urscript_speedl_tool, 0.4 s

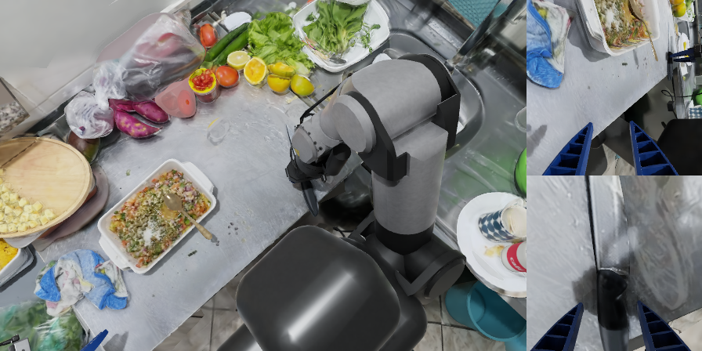R 119 929 258, 0 100 0, 98 0 21, 50. L -350 825 -125, 50 55 66, 56 -79 24, 36. Camera 959, 0 96 28, 100 0 0

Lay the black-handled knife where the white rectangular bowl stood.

speedl(in_tool([0.000, 0.000, 0.023, 0.00, 0.01, -0.01]), a=5) # right
rq_move(237) # right
speedl(in_tool([0.000, 0.000, 0.000, 0.00, 0.00, 0.00]), a=5) # left
rq_move(164) # left
